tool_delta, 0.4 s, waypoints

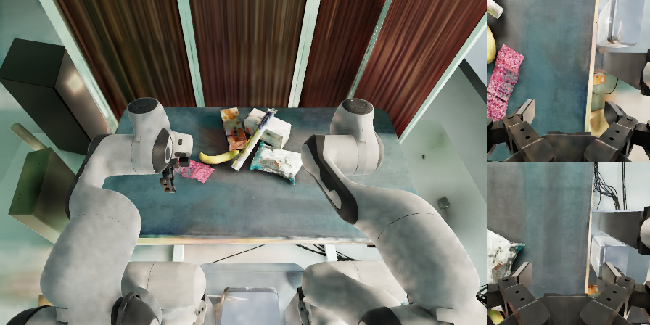R 260 812 499, 0 100 0, 1 0 -100, 85. L -234 806 502, 2 100 1, 2 1 -100, 85. Camera 1128, -1 82 57, 100 1 0

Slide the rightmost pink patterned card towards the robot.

L508469530501496508478
